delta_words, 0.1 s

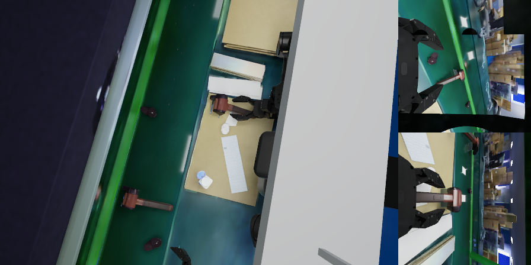R 173 1226 352, -89 43 17, 19 0 98, 72. L -152 1066 -325, -66 59 46, 56 -1 83, 108. Camera 1308, 0 98 18, 100 0 0

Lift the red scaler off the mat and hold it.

R left 2 down 13 near 3 tipaway 0 close 16
